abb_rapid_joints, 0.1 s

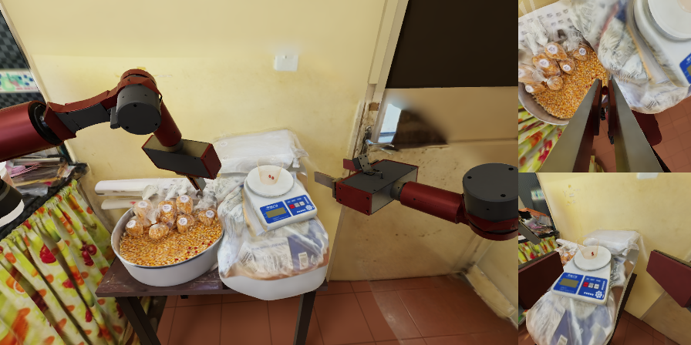R joints 31 67 -35 -121 6 49 121, 574 -178 380, 80 55 -23, 56 -83 0, 91. L joints -13 78 -7 -85 -87 86 -51, 605 153 321, 31 -17 -94, -38 -92 4, 6. Torso joints 541. Base. Camera 88 -1 697, 84 0 -55, 0 -100 -1
T_ROB_R: MoveAbsJ [31.4,66.9,-35.4,-121.3,5.8,49.5,120.9], vmax, fine, tool0;
T_ROB_R: g_MoveTo 91.3;
T_ROB_L: MoveAbsJ [-13.1,77.9,-7.0,-84.6,-87.1,86.2,-51.5], vmax, fine, tool0;
T_ROB_L: g_MoveTo 6.0;
Set_torso [541.1];
Set_base [0.0,0.0,0.0];

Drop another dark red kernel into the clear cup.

T_ROB_R: g_MoveTo 91.7;
T_ROB_L: MoveAbsJ [-14.1,82.5,-7.1,-80.7,-85.1,82.5,-48.0], vmax, fine, tool0;
T_ROB_L: g_MoveTo 0.1;
